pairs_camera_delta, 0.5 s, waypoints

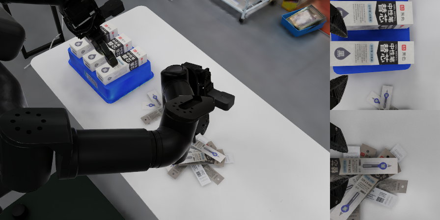R 110 93 1200, 10 80 59, -61 52 -60, 48. L -200 -173 1263, 19 47 86, 62 63 -48, 70. Camera 1064, 1 -60 -80

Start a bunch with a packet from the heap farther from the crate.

R: position x=+1 y=+16 z=+11 rotation rx=-0.5 ry=-0.1 rz=+0.1 grip=-20 | L: position x=+0 y=-6 z=-4 rotation rx=+0.6 ry=+0.2 rz=-0.1 grip=-1
